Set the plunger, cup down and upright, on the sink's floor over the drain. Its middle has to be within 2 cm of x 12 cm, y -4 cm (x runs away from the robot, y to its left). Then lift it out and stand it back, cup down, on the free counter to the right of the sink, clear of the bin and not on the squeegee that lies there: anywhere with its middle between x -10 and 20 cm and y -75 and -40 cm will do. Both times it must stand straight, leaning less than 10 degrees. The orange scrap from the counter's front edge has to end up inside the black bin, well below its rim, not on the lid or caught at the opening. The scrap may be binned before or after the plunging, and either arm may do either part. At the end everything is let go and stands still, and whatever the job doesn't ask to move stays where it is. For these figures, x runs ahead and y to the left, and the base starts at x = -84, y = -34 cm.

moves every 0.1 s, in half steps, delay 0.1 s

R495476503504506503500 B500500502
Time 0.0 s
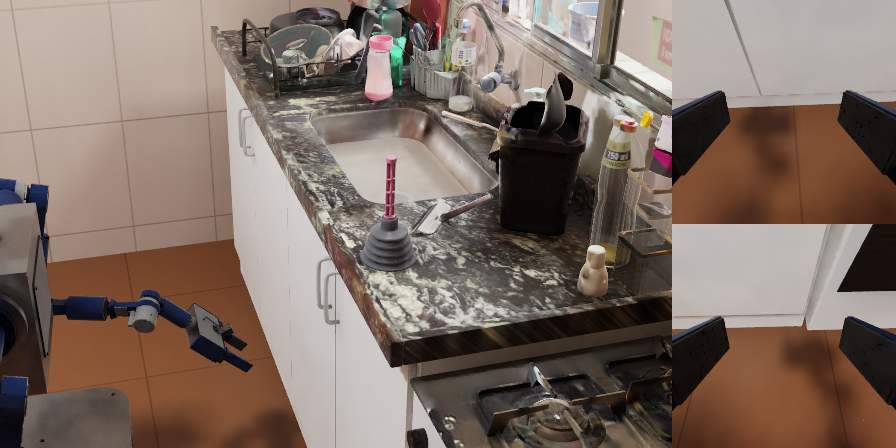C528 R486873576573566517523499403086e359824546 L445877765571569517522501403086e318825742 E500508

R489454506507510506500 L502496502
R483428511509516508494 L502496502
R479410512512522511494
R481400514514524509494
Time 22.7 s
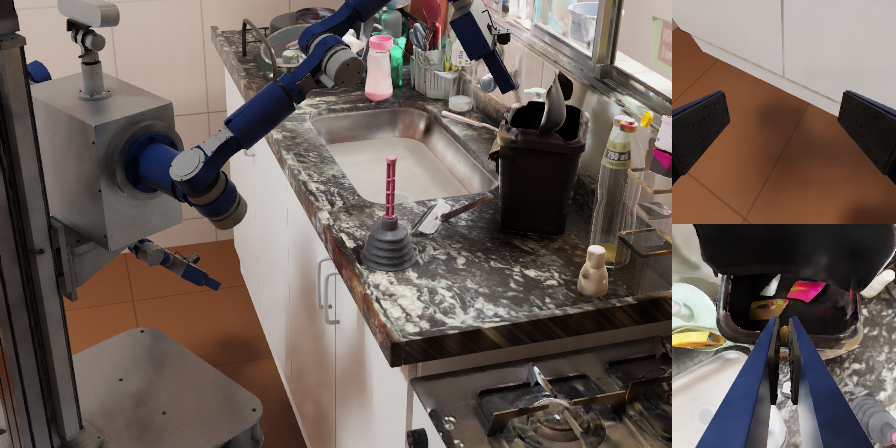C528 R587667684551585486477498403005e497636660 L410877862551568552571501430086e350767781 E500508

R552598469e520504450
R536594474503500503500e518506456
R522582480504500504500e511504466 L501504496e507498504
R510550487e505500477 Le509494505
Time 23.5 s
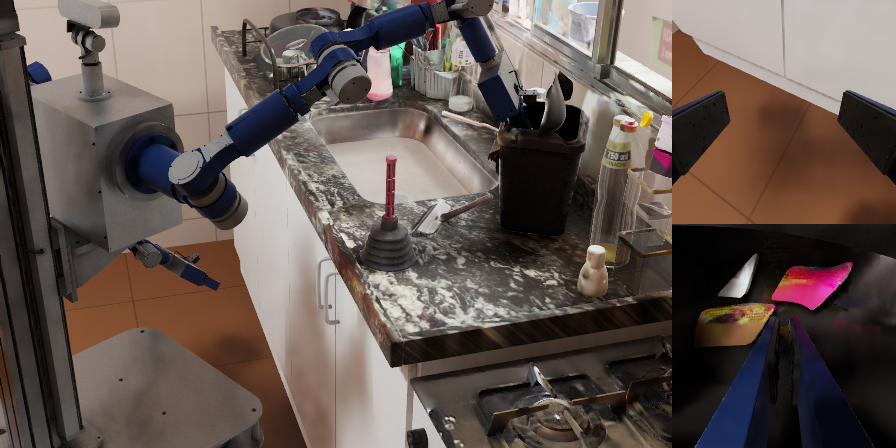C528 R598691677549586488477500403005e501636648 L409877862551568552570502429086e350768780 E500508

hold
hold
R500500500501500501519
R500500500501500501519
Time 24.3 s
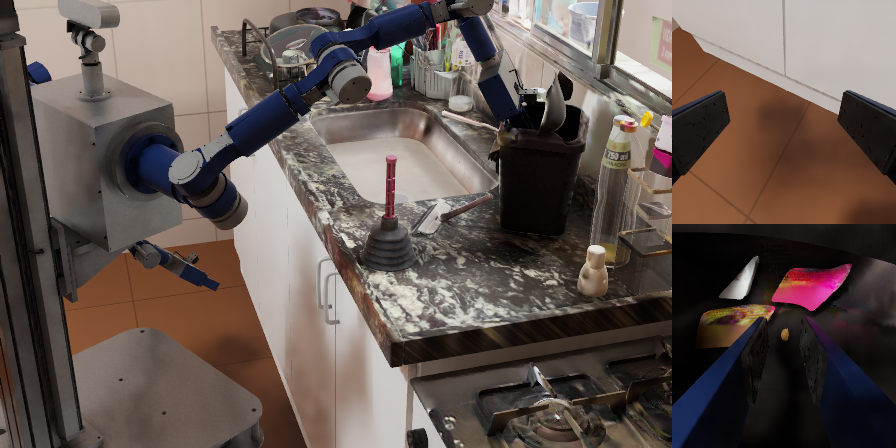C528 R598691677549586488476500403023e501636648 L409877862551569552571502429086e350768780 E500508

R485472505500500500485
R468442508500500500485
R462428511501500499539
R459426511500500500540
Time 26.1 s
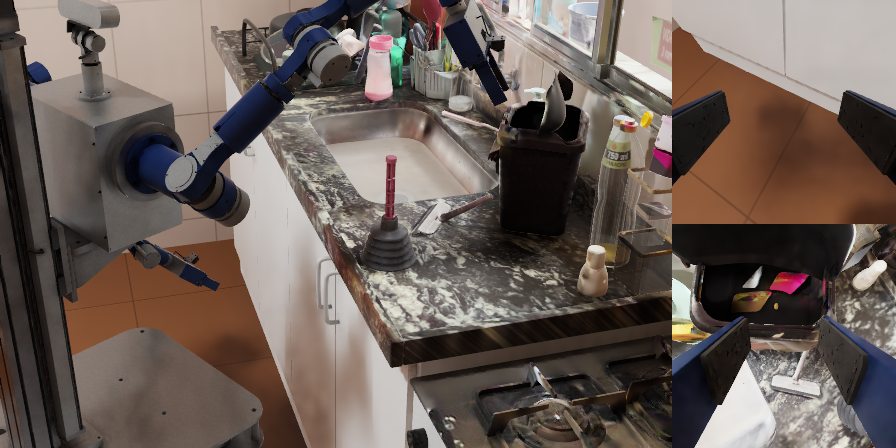C528 R578663675549587490479501402051e487626643 L409877862551569552571502429086e350768780 E500508

R427464449503494500500e438464423
R418468444503492500500e429470412
R410476441503492500500e425478408
R405484440501490499500e419488405
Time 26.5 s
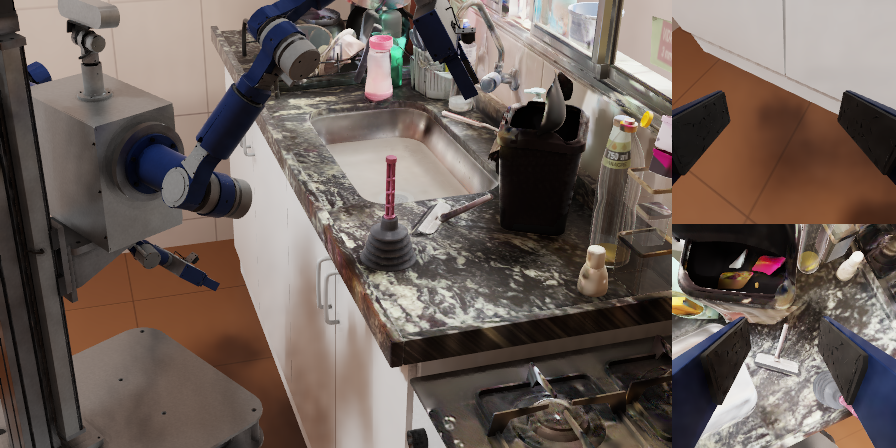C528 R560657663549587495485502401051e472620626 L409877862551569552571502429086e350768780 E500508

R403494437501488499500e417498404
R401504438501490499500e419510403
R403514442500490497500e423522407
R407522447500488497500e426532410
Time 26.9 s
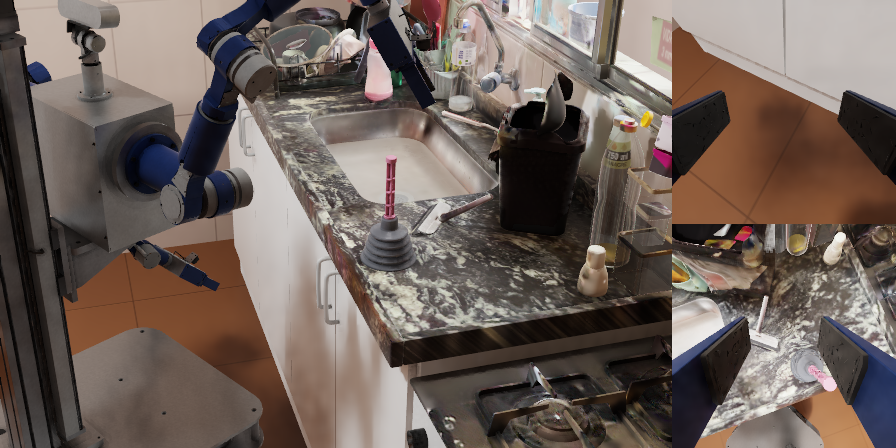C528 R541657652550587498492502400051e457620608 L409877862551569552571502429086e350768780 E500508

R414528451500488497500e432538418
R424534458499488496500e438544426
R433536466499490496500e448544436
R444534471499492496500e458544446
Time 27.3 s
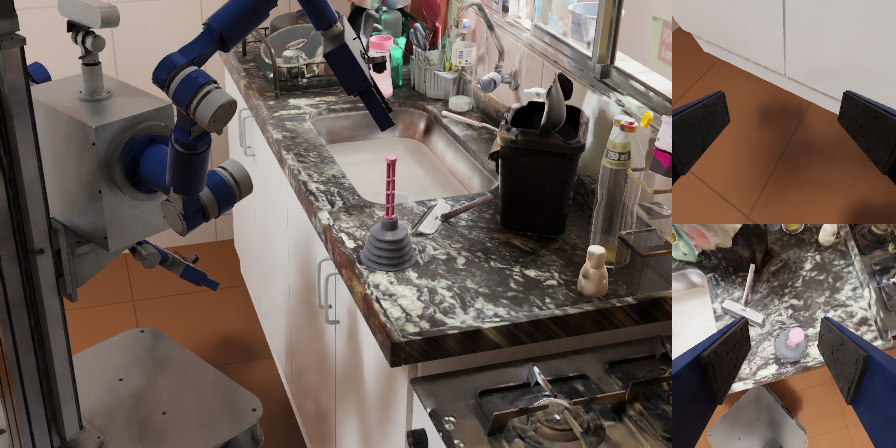C528 R521665641552585502502501400051e442629590 L409877862551569552571502429086e350768780 E500508

R456530477500492497500e467538457
R469522484500494497500e474530469
R483514492e486518483
R494506497e496506493
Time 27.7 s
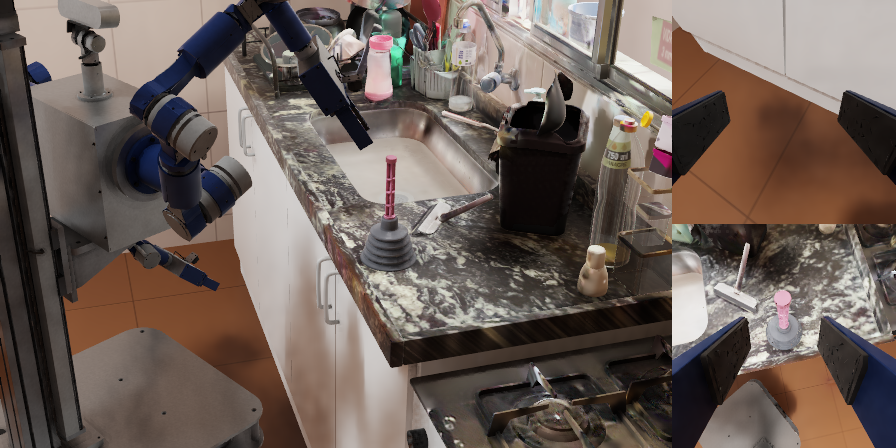C528 R514670638553584504506501400051e437635582 L409877862551569552571502429086e350768780 E500508

hold
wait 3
R520524500e514504494
R561574500e545512482
R578612506e565520476
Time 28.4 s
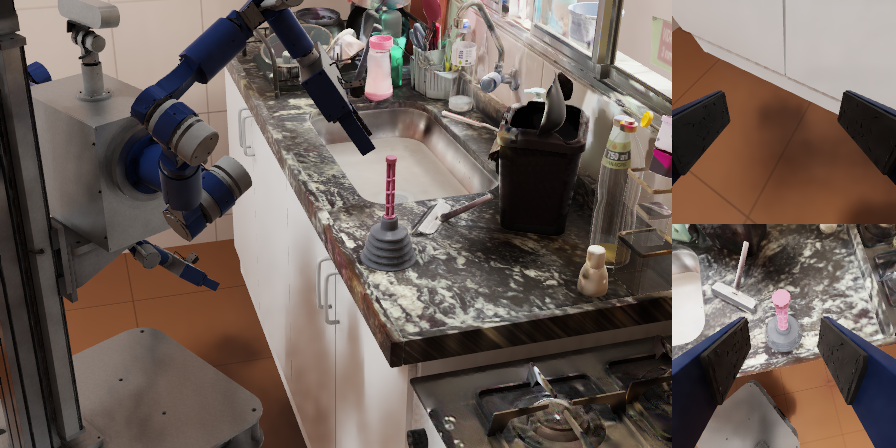C528 R520677637554584504506501400051e440636580 L409877862551569552571502429086e350768780 E500508

R554596510e553516482
R519542507e524508492
R503508500
R500500500
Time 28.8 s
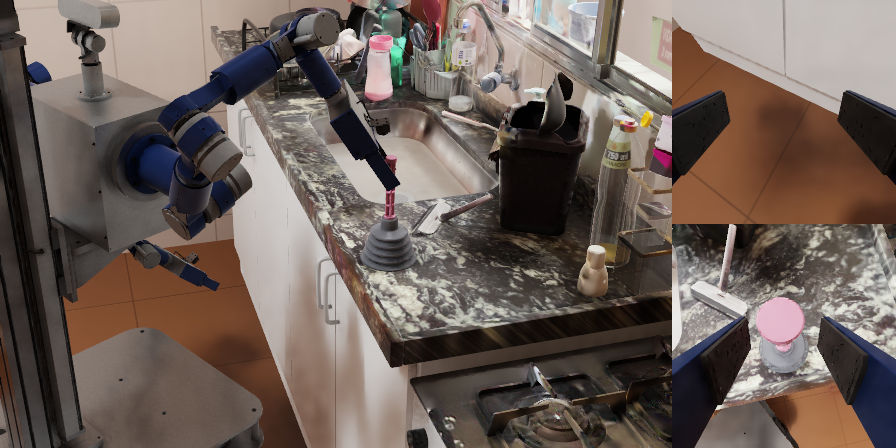C528 R527689639553585504506500400051e447639578 L409877862551569552571502429086e350768780 E500508

hold
hold
R500502500500500500460
R500502500500500500460
R500500500500500500472
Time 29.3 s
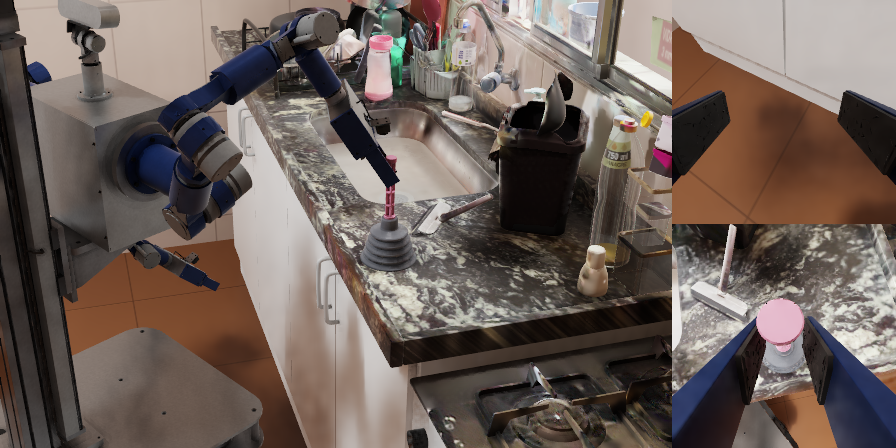C528 R527689639553584504506500400018e447639578 L409877862551569552571502429086e350768780 E500508

R500500500500500500482
R500502500500500500482
R500500500500500500482
R500454500
R500408500
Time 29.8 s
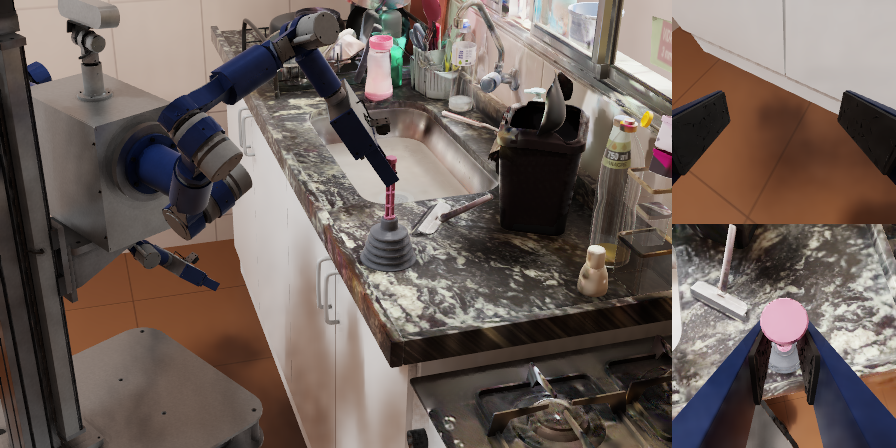C528 R527685638553585503506500400018e447637580 L409877862551569552571502429086e350768780 E500508

R503402525500496500490
R505412549500492500490
R507428573500488500490
R507442588500486500490
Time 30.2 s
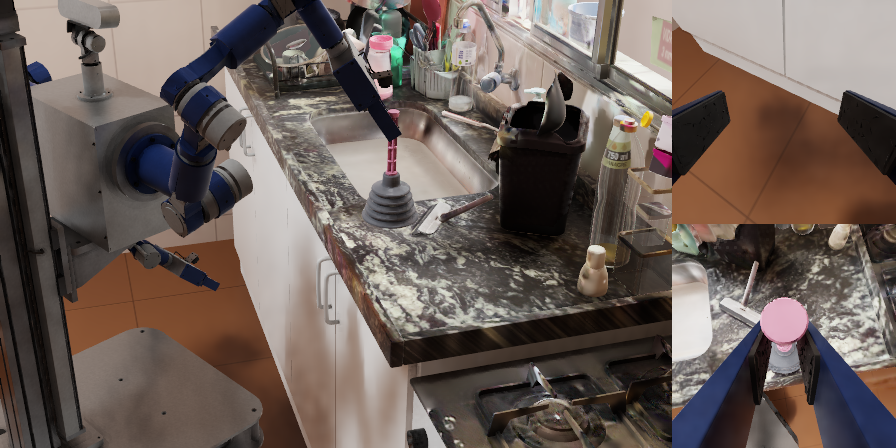C528 R528666648553584506511500401018e449628590 L409877862551569552571502429086e350768780 E500508

R509446592500486500490
R510446590500486500490
R510446590500486500490
R509446592500486500490
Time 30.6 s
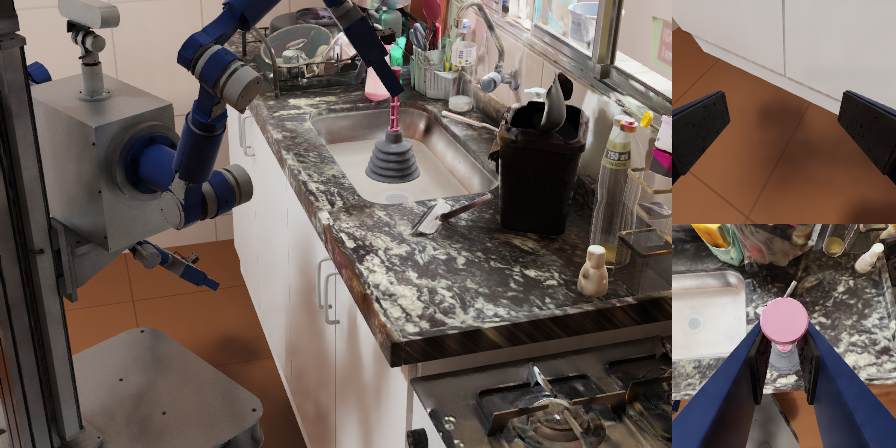C528 R530653667552584512522501402018e454621604 L409877862551569552571502429086e350768780 E500508

R505470552500492500490
R500496511
hold
hold
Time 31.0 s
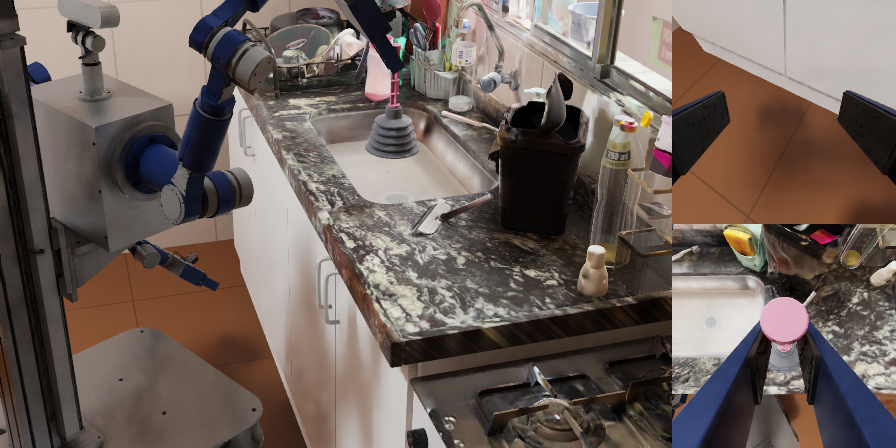C528 R530650675551585515526501404018e456618612 L408877862551569552571502429086e350768780 E500508

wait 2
R506504514499498501490e503498514
R518518553497496500490e512490542
R533542604496492499490e520486577
R543566646494486500490e529488611
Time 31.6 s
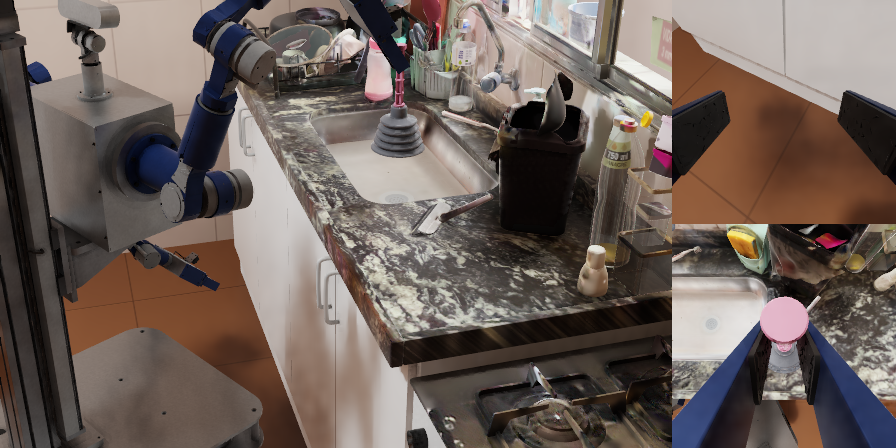C528 R535653686552584515529499404018e459617622 L409877862551569552571502429086e350768780 E500508

R548594676496484502490e537498638
R544624694497484500490e539512653
R534648702497482500490e539532662
R518666698499480501490e534550661
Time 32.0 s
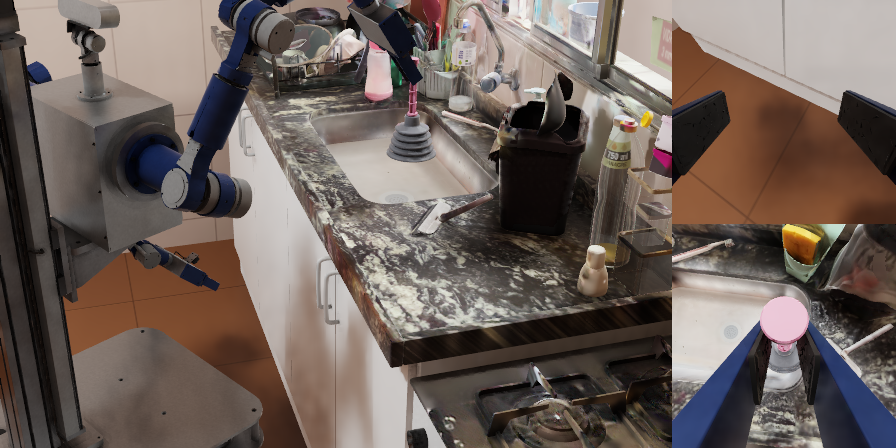C528 R544674722550585519540497408018e465618647 L409877862551569552571502429086e350768780 E500508

R501674684500480500490e527564648
R484668659501482501490e518570628
R474648628503484503490e511568602
R474614591504488501490e504556573
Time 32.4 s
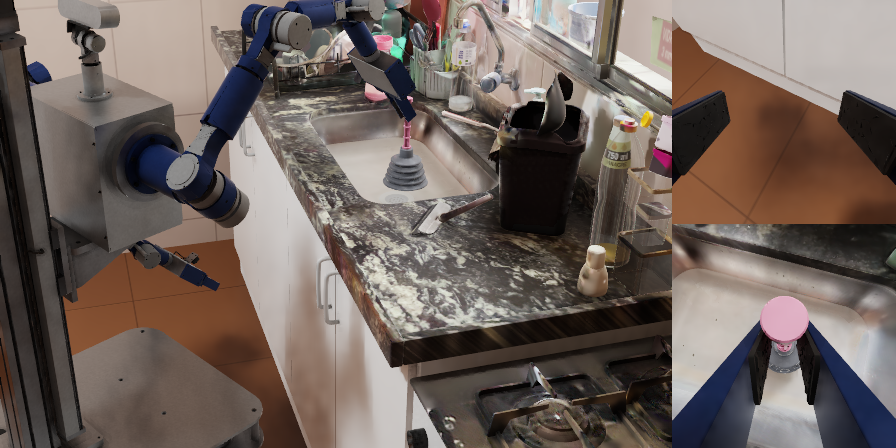C528 R543713763545585528553499415018e471631678 L409877862551569552571502429086e350768780 E500508

R481568551501494501490e501534542
R493526519e502514516
R499504504
hold
